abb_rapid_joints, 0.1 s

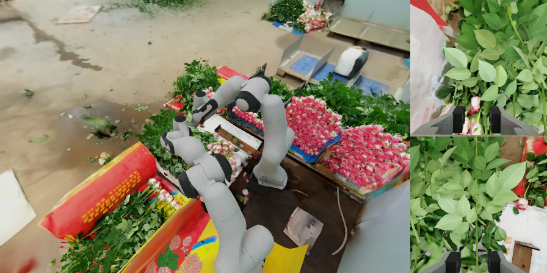R joints -10 25 -3 -122 6 154 27, 581 -420 198, 12 -1 -99, 1 -100 1, 27. L joints -29 47 -12 -84 17 132 -4, 579 -167 195, 9 2 -100, 1 -100 -2, 27. Camera 96 419 1251, 28 -55 -79, -89 -45 0
T_ROB_R: MoveAbsJ [-10.1,25.5,-3.2,-122.0,5.7,154.1,26.7], vmax, fine, tool0;
T_ROB_R: g_MoveTo 27.0;
T_ROB_L: MoveAbsJ [-28.9,47.2,-12.0,-83.5,17.1,132.2,-3.8], vmax, fine, tool0;
T_ROB_L: g_MoveTo 26.7;

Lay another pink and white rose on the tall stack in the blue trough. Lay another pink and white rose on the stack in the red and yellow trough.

T_ROB_R: MoveAbsJ [-11.2,36.2,-1.5,-114.0,7.4,157.8,25.5], vmax, fine, tool0;
T_ROB_R: g_MoveTo 26.8;
T_ROB_L: MoveAbsJ [-30.8,57.4,-9.6,-73.7,18.9,135.6,-4.4], vmax, fine, tool0;
T_ROB_L: g_MoveTo 27.3;
